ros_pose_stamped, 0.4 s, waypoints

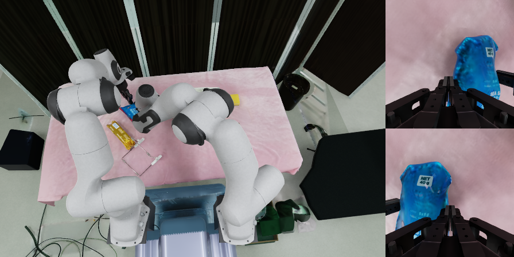R 522 232 36, 23 24 -94, -67 -66 -33, 1. L 602 309 41, -23 -24 -94, -66 -67 33, 1. Camera -161 -29 1145, 47 -2 -88, -2 -100 1
right_pose: {position: {x: 0.5225, y: 0.2321, z: 0.0363}, orientation: {x: -0.910, y: 0.379, z: -0.059, w: 0.159}}
right_gripper: {position: 0.0014}
left_pose: {position: {x: 0.6016, y: 0.3094, z: 0.0405}, orientation: {x: 0.911, y: -0.375, z: -0.063, w: 0.157}}
left_gripper: {position: 0.0014}

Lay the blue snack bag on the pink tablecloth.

right_pose: {position: {x: 0.5277, y: 0.2304, z: 0.0291}, orientation: {x: -0.909, y: 0.378, z: -0.066, w: 0.162}}
right_gripper: {position: 0.0000}
left_pose: {position: {x: 0.6016, y: 0.3104, z: 0.0298}, orientation: {x: 0.910, y: -0.376, z: -0.067, w: 0.160}}
left_gripper: {position: 0.0000}
